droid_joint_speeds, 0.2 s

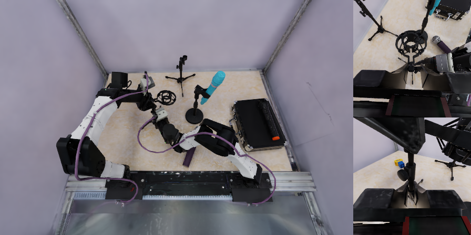R joints 64 132 68 69 36 -5, 340 167 105, 88 47 5, 47 -88 1, 14. L joints -6 84 72 -40 47 41, 339 162 214, 33 -77 -55, -91 -42 5, 38. Camera -109 18 862, 49 4 -87, 1 -100 -4

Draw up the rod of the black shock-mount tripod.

[0.00, 0.00, 0.00, 0.02, 0.03, -0.01, 1.00, -0.01, 0.00, 0.00, 0.00, -0.02, -0.02, 0.83]
